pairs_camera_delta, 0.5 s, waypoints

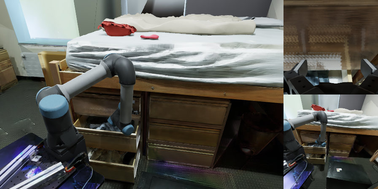R -89 160 1459, 13 28 95, 99 8 -15, 85. Camera 1432, 0 -88 -48

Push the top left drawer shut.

position x=+4 y=-9 z=+17 rotation rx=+0.0 ry=-0.1 rz=+0.1 grip=+1
